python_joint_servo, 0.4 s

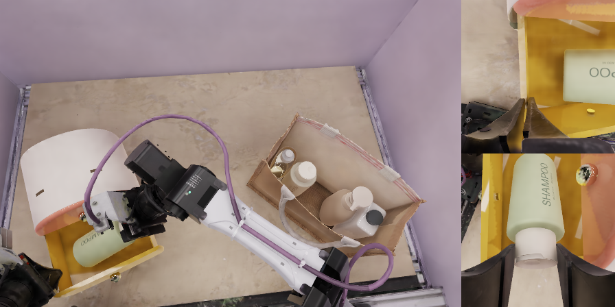R joints 54 125 123 -54 -45 -47, 224 176 204, -34 74 -58, 91 42 2, 47. L joints 34 35 49 -72 16 1, 128 335 173, 57 6 -82, 41 -89 22, 5. Camera 139 2 852, 35 -6 -93, -2 -100 5
right.servo_j([0.938, 2.179, 2.147, -0.934, -0.777, -0.822])
right.gripper.move(0.047)
left.servo_j([0.586, 0.602, 0.855, -1.258, 0.275, 0.014])
left.gripper.move(0.005)

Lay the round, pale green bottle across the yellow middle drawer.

right.servo_j([0.940, 2.176, 2.131, -0.946, -0.765, -0.814])
right.gripper.move(0.002)
left.gripper.move(0.000)
